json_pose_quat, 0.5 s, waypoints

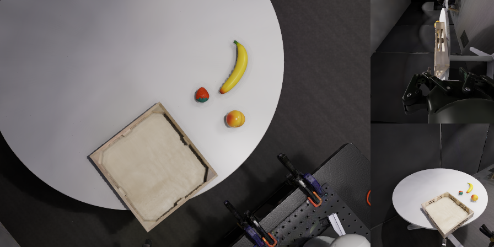R 374 367 24, 69 -72 0, 0 -1 -100, 84. Camera 458 139 1480, 8 -7 -99, -65 -76 0
{"arm": {"position": [0.374, 0.367, 0.024], "rotation": [0.262, -0.266, 0.654, -0.658], "gripper": 0.084}}

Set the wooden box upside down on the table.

{"arm": {"position": [0.417, 0.325, 0.029], "rotation": [0.267, -0.266, 0.653, -0.657]}}
